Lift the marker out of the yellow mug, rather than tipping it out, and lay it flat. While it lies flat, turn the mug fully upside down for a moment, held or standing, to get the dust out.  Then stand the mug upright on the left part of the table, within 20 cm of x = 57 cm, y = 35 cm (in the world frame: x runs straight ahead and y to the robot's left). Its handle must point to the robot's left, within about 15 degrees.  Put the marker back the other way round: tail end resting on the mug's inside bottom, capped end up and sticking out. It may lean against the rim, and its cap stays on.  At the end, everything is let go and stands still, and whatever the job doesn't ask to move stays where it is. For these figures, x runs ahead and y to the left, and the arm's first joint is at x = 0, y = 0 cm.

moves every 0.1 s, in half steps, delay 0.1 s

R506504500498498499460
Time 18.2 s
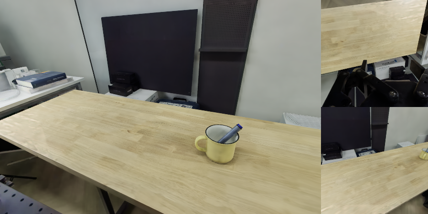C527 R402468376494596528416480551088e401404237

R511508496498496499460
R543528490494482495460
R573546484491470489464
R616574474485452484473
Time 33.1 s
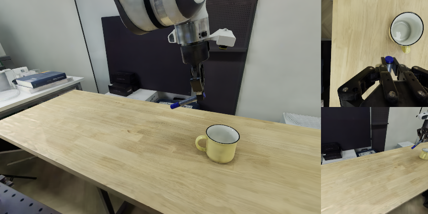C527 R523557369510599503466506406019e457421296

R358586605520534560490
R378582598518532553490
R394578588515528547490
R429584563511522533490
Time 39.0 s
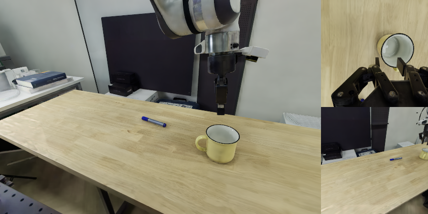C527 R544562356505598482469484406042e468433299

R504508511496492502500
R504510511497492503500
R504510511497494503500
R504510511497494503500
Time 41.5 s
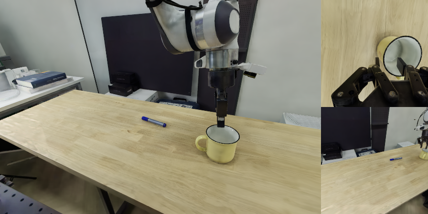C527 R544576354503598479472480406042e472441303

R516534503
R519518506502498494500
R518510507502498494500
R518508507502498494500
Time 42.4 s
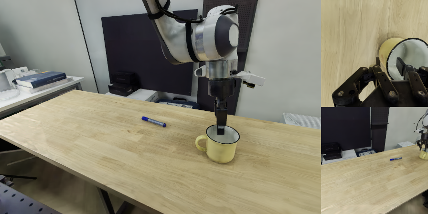C527 R545580354504598480473482405030e473444303

R506506500501500498470
R503502500501502498479
R500500500500502500488
R500500500500502500491
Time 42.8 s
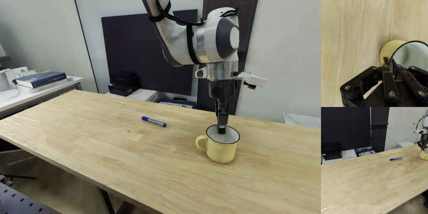C527 R546581354505598480474482405009e473445303

R500500500500502500491
R500500500500502500491
hold
hold
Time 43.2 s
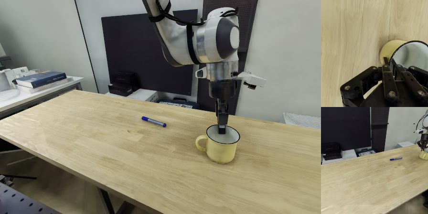C527 R546581354505598480473482406009e473445303

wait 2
R499490502
R499482502
R499444502
R497406500
R485374502500498506491
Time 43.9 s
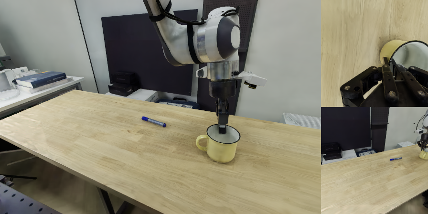C527 R547579355505598481472483405009e473443302

R469354499499498513491
R417360510505498536491
R370374522510498559491
R320378537514496584491
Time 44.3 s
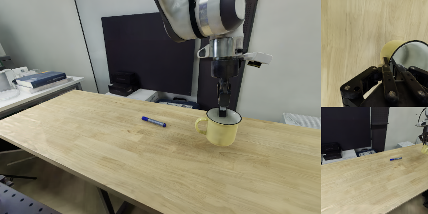C527 R540562357494598482473481406009e471437298

R291374549520494599491
R280360561525494609491
R282346565526494613491
R292332568528496614491
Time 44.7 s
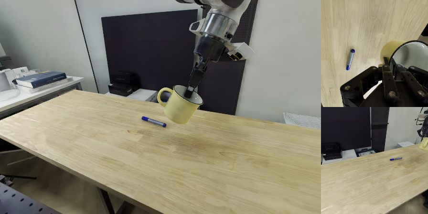C527 R509544364446584489483476404009e472435295

R304326570529496616491
R319318571531498617491
R330310567532498618491
R347302563531500620491
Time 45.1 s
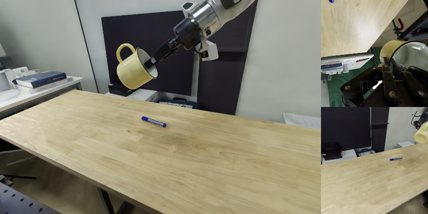C527 R481520373410543497495482402009e476440293

R359294558528500620491
R379288554527500621491
R390286547524500622491
R404290541524500622491
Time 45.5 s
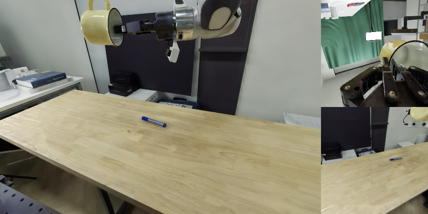C527 R461492383401487500501494400009e481448293

R416296533521498622491
R431304527521498622491
R445314524520498623491
R459330520518498622491
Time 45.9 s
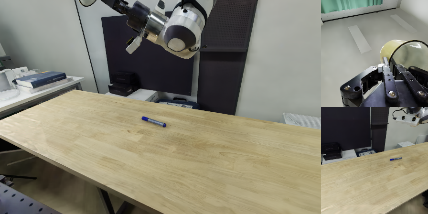C527 R449465389424435494501507400009e483454295

R470346519518500622491
R481376515516502609491
R487404515514502597491
R491442511511504570491
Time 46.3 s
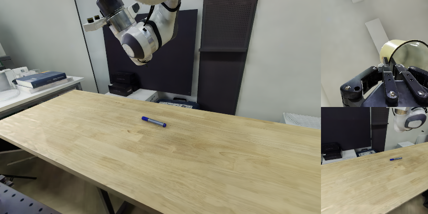C527 R445444393469406485497516401009e483461299

R496466507506504548491
R502484504502506528491
R504492501500506516491
R502492501498506509491
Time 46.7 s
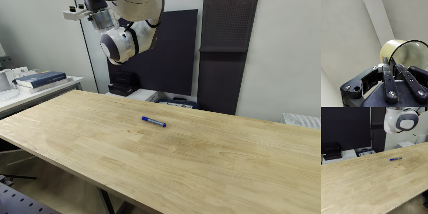C527 R445441393486403482495519402009e483466302

R496490502498504506491
R495490503498504506491
R492490503498504506491
R487490502497504503491
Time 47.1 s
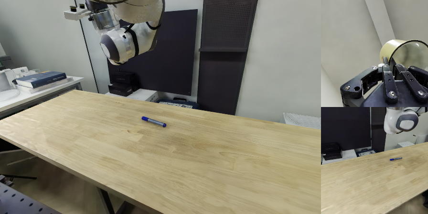C527 R447441393488402482493518402009e483466302

R485492502
R485494502
R489494501
R492498501
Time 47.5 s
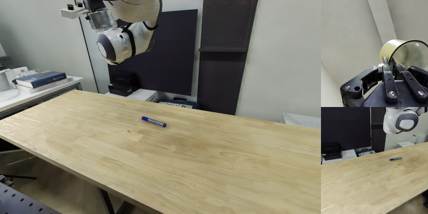C527 R445440393490402483492518402009e482465302

hold
R500504500
R503506500
R502504501
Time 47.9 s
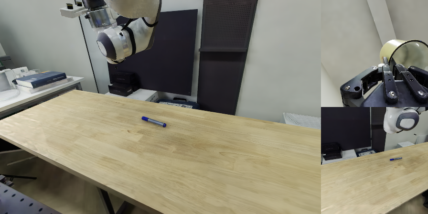C527 R445439393488402484492518402009e482464302

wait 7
R499504502498500499491
R496508505498500496491
R477532514491500474491
R458556524485500453491
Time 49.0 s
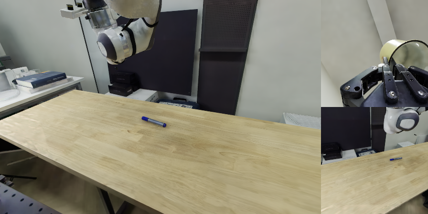C527 R444441394487402485492517402009e482463302

R433592537476498424491
R417614547471498403491
R409634553468498390491
R407644555466496383491
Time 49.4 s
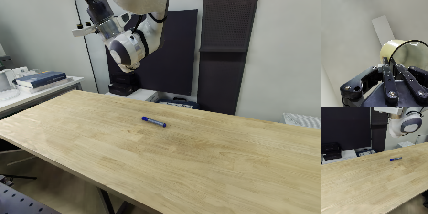C527 R435456399452412497495506400009e480457302

R409654553465494379491
R412662553463494381491
R421670548463494381491
R431678546462494382491
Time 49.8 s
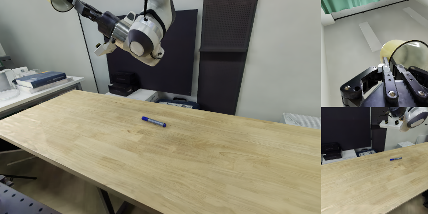C527 R423479407412453509494491401009e473446304

R445686539461496384491
R457690534459498385491
R471690528458498387491
R479692521457500388491
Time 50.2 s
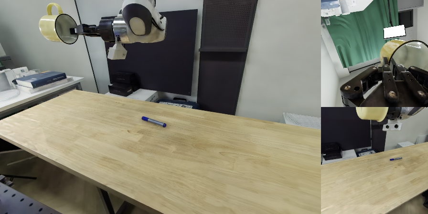C527 R414505414401512511487479403009e461434308

R490690515458502389491
R498690509458502389491
R509684505460504388491
R516680503461504389491
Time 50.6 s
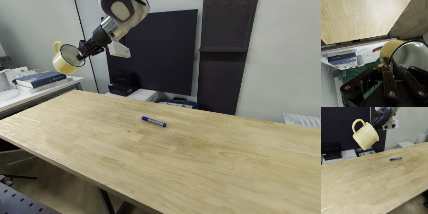C527 R412531418424565503473473408009e445428314

R523672504463504391491
R527666505464504389491
R531646511468504400491
R530634518472504410491
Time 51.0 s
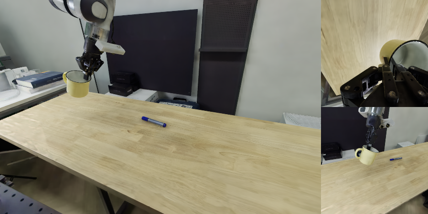C527 R414551417470594487458475413009e430429322

R526618522483504435491
R527610518487504454491
R525608511491504474491
R526608507493502483491
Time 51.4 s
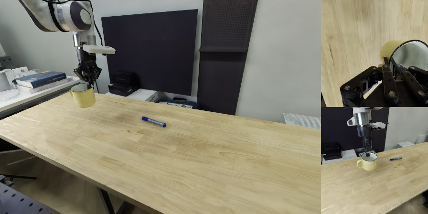C527 R415562420495598482451482415009e420435329

R523604504495502490491
R514598505497500492491
R509586505498500493491
R505574504500498494491
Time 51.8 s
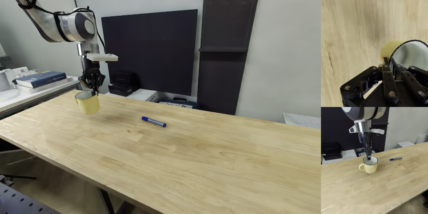C527 R417570420497598480450481416009e420440332

R505566504500498494491
R505562504500498494491
R504558501500498494491
R504556501500498494491
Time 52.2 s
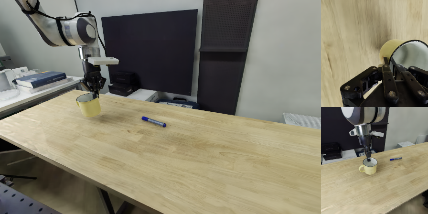C527 R417573420497598480450481416009e420442333

R504554498498498493491
R504550498498498493491
R504550498498498493491
R504548498498498493491
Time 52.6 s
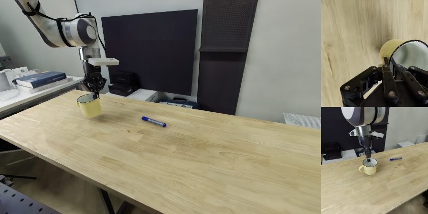C527 R417573421497598480450481415009e420444334

R503548497498498493491
R500544497
R498532499
R499516502
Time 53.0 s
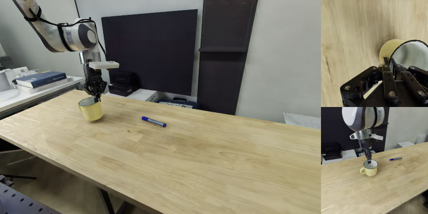C527 R418579420500598479450482415009e419446335

hold
R499494502
R498496499
R498498496
